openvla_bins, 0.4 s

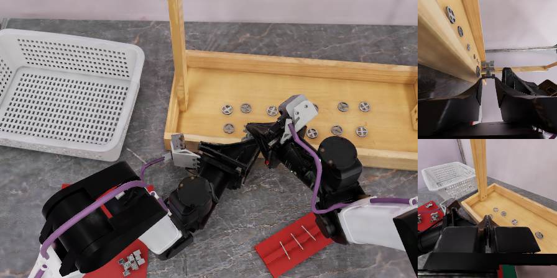R 84 -23 824, -65 -65 40, 76 -57 31, 0. L 87 15 859, 47 -77 44, 1 -49 -87, 31. Camera 841, 0 -47 -88

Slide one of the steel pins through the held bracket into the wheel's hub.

128 130 132 126 129 128 0 128 128 128 128 128 128 0
